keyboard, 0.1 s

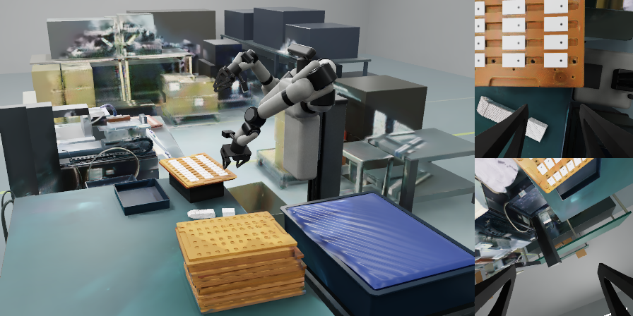R -93 442 2111, -70 65 -29, 1 -40 -92, 89. L -25 682 1778, -27 89 36, 88 7 47, 55. Camera 846, 0 34 94, 100 0 0

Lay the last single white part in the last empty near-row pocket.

L> z2
